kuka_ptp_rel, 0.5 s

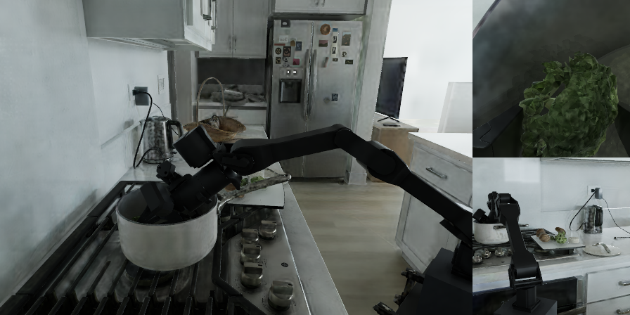R joints 43 148 133 -23 -9 39, 478 490 100, 46 65 -60, 32 -75 -58, 53. Camera -22 747 420, 67 -68 -30, -71 -71 2

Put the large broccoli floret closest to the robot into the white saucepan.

PTP_REL {A1 0.04, A2 -0.36, A3 -1.06, A4 0.64, A5 0.03, A6 0.02}
GRIP(75.1)
